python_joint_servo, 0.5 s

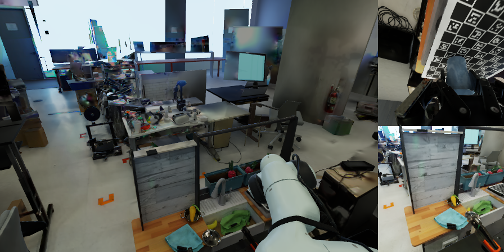R joints -23 86 -29 -64 10 174 40, 578 -580 87, 17 -56 -81, 93 36 -5, 47. Camera -129 317 997, 85 -30 -43, -33 -94 0
arm.servo_j([-0.400, 1.501, -0.513, -1.114, 0.174, 3.030, 0.690])
arm.gripper.move(0.047)

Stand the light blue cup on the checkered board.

arm.servo_j([-0.403, 1.533, -0.528, -1.076, 0.175, 3.037, 0.703])
arm.gripper.move(0.007)
